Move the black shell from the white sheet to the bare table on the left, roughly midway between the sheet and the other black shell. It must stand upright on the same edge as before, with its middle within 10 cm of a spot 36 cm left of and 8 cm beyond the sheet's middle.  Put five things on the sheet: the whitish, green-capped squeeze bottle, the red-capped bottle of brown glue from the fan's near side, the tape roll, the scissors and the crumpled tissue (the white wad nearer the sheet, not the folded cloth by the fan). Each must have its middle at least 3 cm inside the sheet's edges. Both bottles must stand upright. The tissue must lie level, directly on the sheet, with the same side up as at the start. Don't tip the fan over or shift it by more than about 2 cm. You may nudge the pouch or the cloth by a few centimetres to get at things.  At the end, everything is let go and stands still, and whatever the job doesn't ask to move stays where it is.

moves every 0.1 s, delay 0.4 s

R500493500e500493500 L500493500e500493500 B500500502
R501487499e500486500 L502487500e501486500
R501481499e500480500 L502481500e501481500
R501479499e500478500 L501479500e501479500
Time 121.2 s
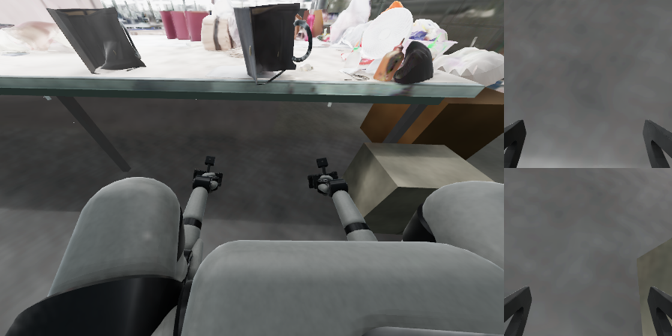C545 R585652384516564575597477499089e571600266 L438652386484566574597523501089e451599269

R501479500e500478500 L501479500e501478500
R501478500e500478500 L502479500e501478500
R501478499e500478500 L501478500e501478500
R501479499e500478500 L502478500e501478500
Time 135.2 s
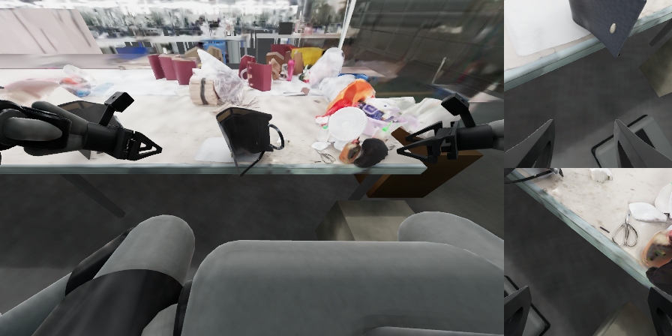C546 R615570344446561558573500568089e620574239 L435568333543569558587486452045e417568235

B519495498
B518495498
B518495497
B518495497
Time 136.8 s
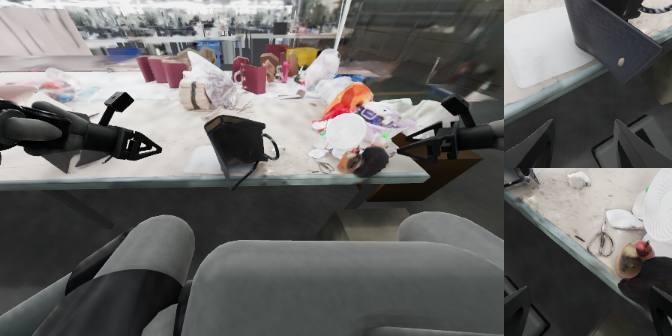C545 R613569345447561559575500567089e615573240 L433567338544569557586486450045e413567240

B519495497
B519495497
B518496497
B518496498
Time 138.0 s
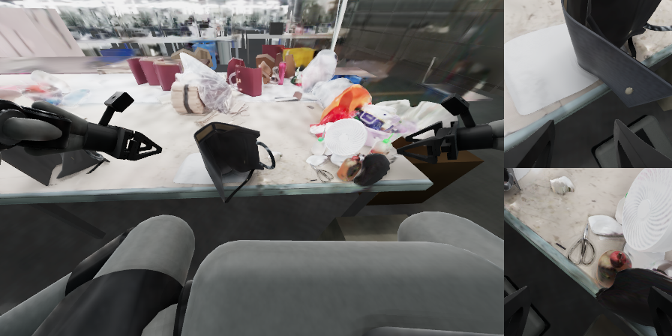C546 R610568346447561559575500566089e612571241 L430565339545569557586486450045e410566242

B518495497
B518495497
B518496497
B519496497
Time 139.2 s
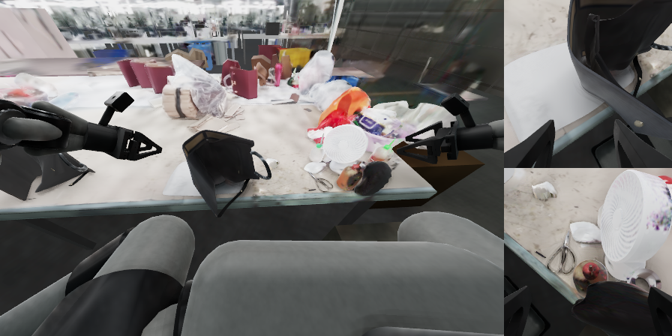C545 R615573344447561559574500567089e618577239 L435571336544569558586486451045e415571239

B519495497
B519495497
B519496498
B519496498
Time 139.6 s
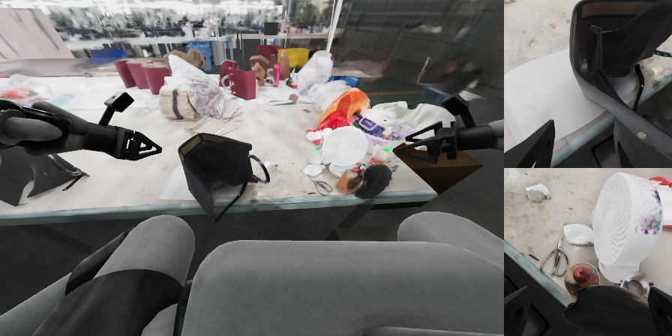C545 R614570345447561559575500567089e617574240 L434568338544569557586486451045e414569241

B518496497
B518495497
B518495497
B518495497
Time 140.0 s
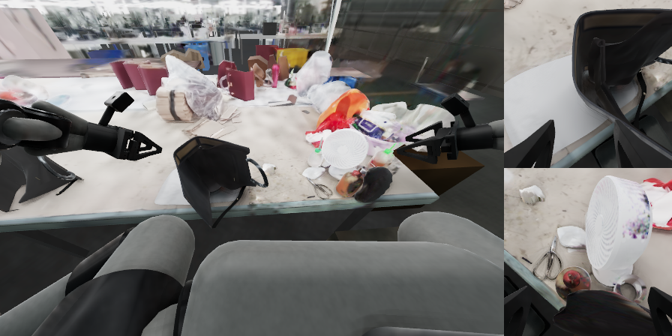C546 R611568347447561558574500567089e614572242 L431566338544569558586486451045e412566241

B519496497
B514497498
B509498499
hold
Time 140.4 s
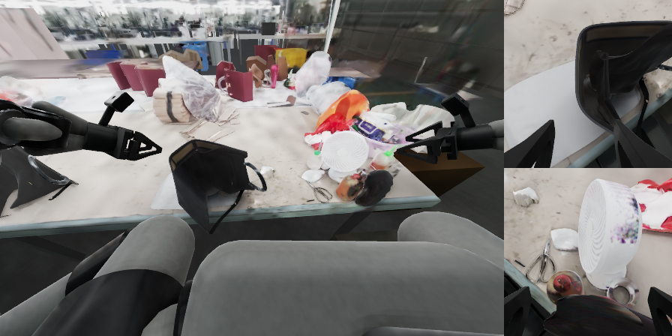C545 R613568343447561559575500567089e616571238 L434565336544569557586486451045e413566239

hold
hold
hold
L503507510
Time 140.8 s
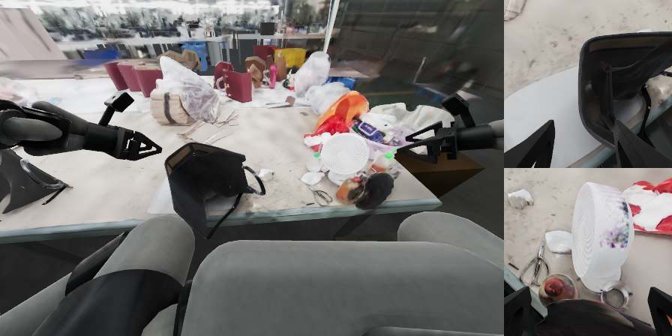C545 R612570343447561558574500567089e615573238 L433567335544569558586486451045e413568238

L506514520501500500500
L510518522
L512518521e497496505
L513518517e496493502
L509518512
L507515509
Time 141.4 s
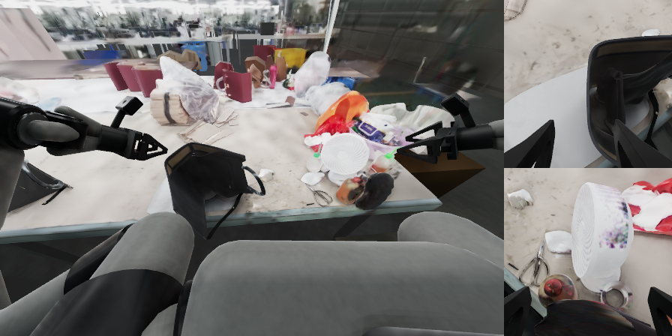C546 R610570342447561559574500567089e613573237 L431573342543569558586487452045e409568240

L508511508
L505503505501501500460
L503499501501501500460
L501497499500500500471
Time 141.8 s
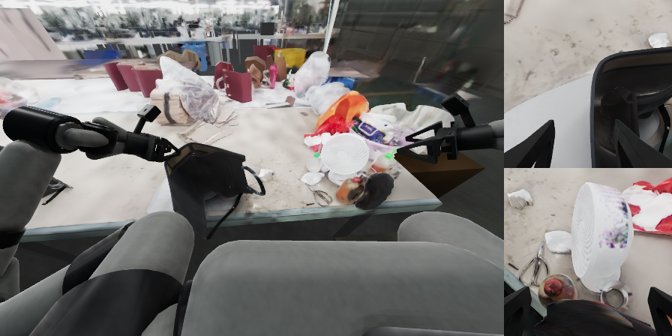C546 R610570342447561559574500567089e613573237 L436582347544569558586486451045e409568242

L501498499500500500491
L501499499500500500494
L500499499500500500494
L500498499500500500494
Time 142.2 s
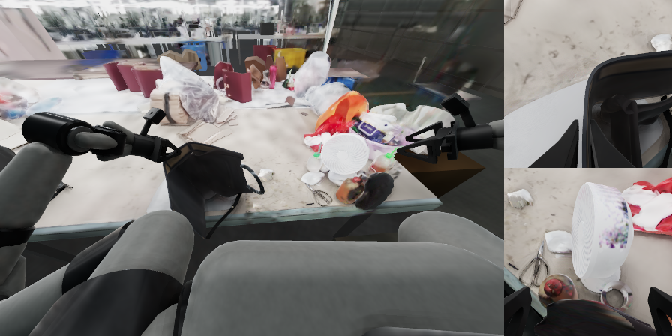C546 R610570342447561559574500567089e613573237 L437583349544568559586487451006e408568243

L498489499
L496480500
L494478500e495484502
L491479500e495483500
L495490500
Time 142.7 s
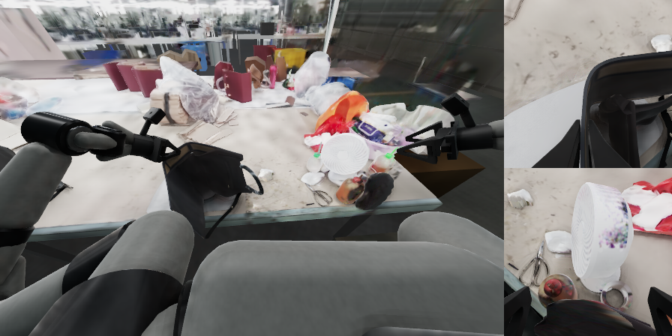C546 R610570342447561559574500567089e613573237 L436582349543568559586487451006e408567243

L501498500
L502498500
L502497500
L502497500
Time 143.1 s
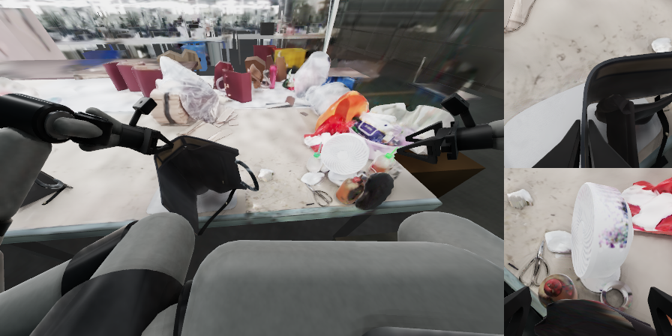C546 R610570342447561559574500567089e613573237 L433575349542569559586489451006e407563243

L502497500
L501497501
L500497501
L500498500
hold
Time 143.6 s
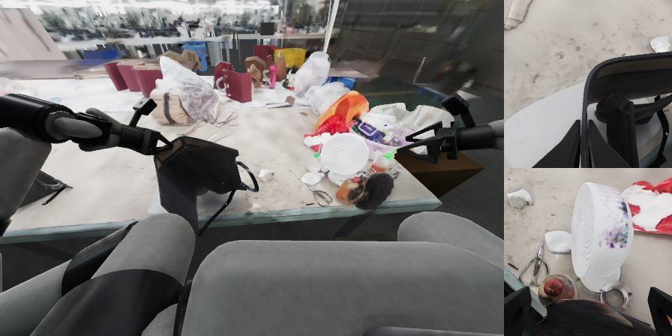C546 R610570342447561559574500567089e613573237 L433576348543569558586488451006e407563243

L501498500
L501498500
hold
hold
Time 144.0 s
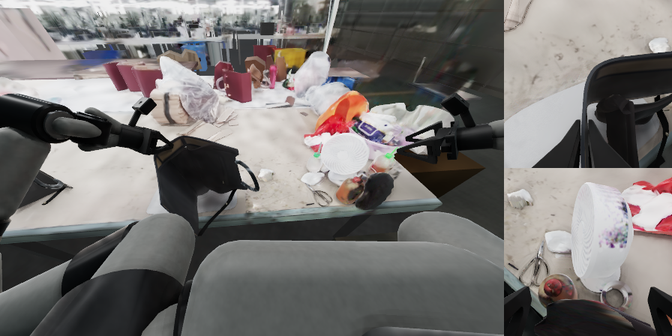C546 R610570342447561559574500567089e613573237 L433575348544568558586487451006e407563243

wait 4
L486498500500499500494
L474498500500497500494
L455500500499493500494
L449502498499491500494
L443502497499487500494
L445503496499485500495
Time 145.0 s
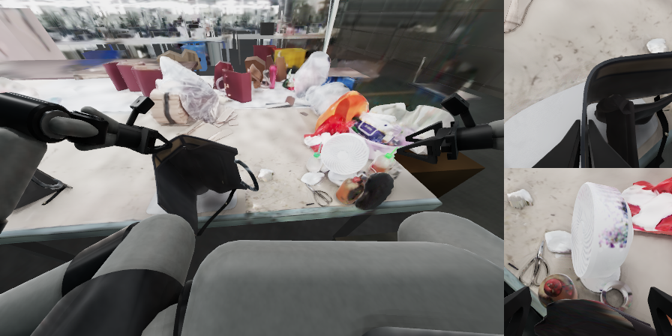C546 R610570342447561559574500567089e613573237 L429574349543568560587487452006e407563242

L444502495499483500494
L443502495499481500494
L441502495499479500494
L442502495499479500495
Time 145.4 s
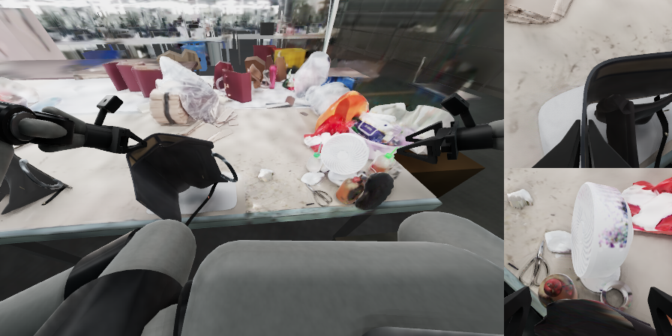C546 R610570342447561559574500567089e613573237 L408574349534567566593487466006e407563241

L442501495499480500495
L443500495499480500494
L443500494499479501494
L444499495500479500494
